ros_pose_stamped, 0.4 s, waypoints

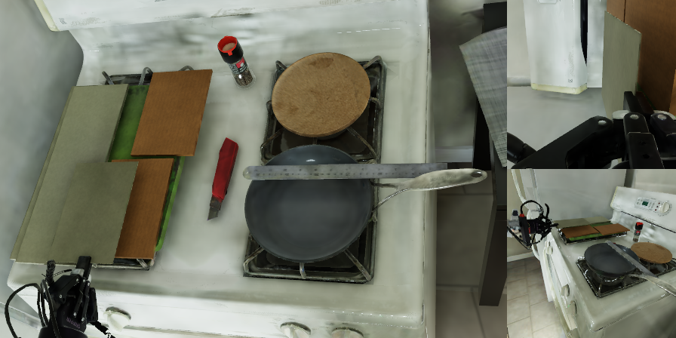R 470 282 96, 99 -16 -5, -5 2 -100, 2. Camera 109 -230 901, 50 22 -84, -5 -96 -28
pose: {position: {x: 0.4696, y: 0.2818, z: 0.0960}, orientation: {x: -0.470, y: 0.553, z: -0.521, w: 0.449}}
gripper: {position: 0.0024}

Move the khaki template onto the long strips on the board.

pose: {position: {x: 0.4720, y: 0.3388, z: 0.0980}, orientation: {x: -0.455, y: 0.551, z: -0.537, w: 0.448}}
gripper: {position: 0.0004}
